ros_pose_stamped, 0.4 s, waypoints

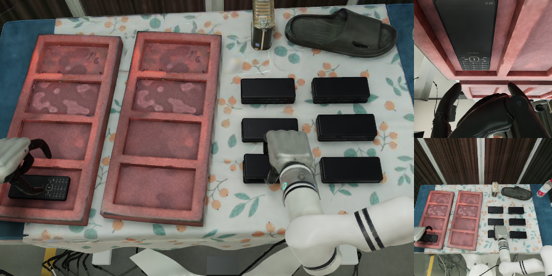R 340 -90 41, -1 57 -82, 100 1 0, 54, tips -36 88 123, -51 132 138, -41 82 79, -53 83 61, -69 81 50. L 309 378 77, -3 -67 -75, 100 -5 0, 67, tips 36 84 124, 57 139 138, 53 77 89, 60 78 64, 75 77 52. Camera 1 -3 890, 43 5 -90, 2 -100 -4
right_pose: {position: {x: 0.3402, y: -0.0900, z: 0.0406}, orientation: {x: -0.671, y: -0.677, z: -0.211, w: 0.215}}
right_gripper: {position: 0.0539}
right_thumb: {thumb_x: -0.0364, thumb_y: 0.0877, thumb_z: 0.1234}
right_index: {index_x: -0.0509, index_y: 0.1324, index_z: 0.1378}
right_middle: {middle_x: -0.0414, middle_y: 0.0817, middle_z: 0.0787}
right_ring: {ring_x: -0.0525, ring_y: 0.0829, ring_z: 0.0609}
right_little: {little_x: -0.0686, little_y: 0.0807, little_z: 0.0495}
left_pose: {position: {x: 0.3093, y: 0.3780, z: 0.0771}, orientation: {x: 0.678, y: 0.643, z: -0.258, w: 0.247}}
left_gripper: {position: 0.0671}
left_thumb: {thumb_x: 0.0358, thumb_y: 0.0839, thumb_z: 0.1240}
left_index: {index_x: 0.0573, index_y: 0.1385, index_z: 0.1382}
left_middle: {middle_x: 0.0530, middle_y: 0.0772, middle_z: 0.0892}
left_ring: {ring_x: 0.0597, ring_y: 0.0779, ring_z: 0.0643}
left_little: {little_x: 0.0747, little_y: 0.0768, little_z: 0.0519}

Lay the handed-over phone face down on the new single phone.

right_pose: {position: {x: 0.3394, y: -0.0885, z: 0.0242}, orientation: {x: -0.680, y: -0.680, z: -0.195, w: 0.191}}
right_gripper: {position: 0.0379}
right_thumb: {thumb_x: -0.0365, thumb_y: 0.0876, thumb_z: 0.1234}
left_pose: {position: {x: 0.2955, y: 0.4158, z: 0.0452}, orientation: {x: 0.698, y: 0.667, z: -0.189, w: 0.180}}
left_gripper: {position: 0.0746}
left_thumb: {thumb_x: 0.0357, thumb_y: 0.0842, thumb_z: 0.1238}
left_index: {index_x: 0.0574, index_y: 0.1377, index_z: 0.1382}
